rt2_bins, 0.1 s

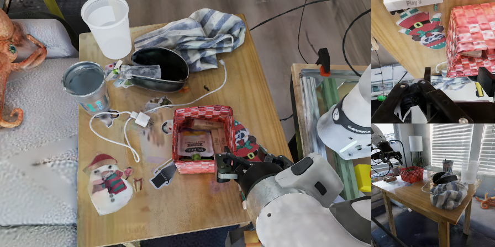R 355 202 117, 13 -70 -70, 99 7 11, 66. Camera 452 415 660, 3 -45 -89, -100 -5 -1

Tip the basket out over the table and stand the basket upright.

0 129 125 125 128 128 128 141
